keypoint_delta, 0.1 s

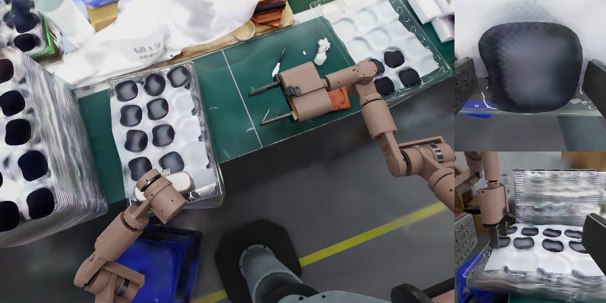R 87 812 297, -94 1 -35, -35 0 94, 82. L -169 996 84, 1 100 1, 97 -1 25, 82. Camera 1099, 0 98 21, 100 0 0

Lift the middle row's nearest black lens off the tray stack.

R500500500 L501507500500500499500500499
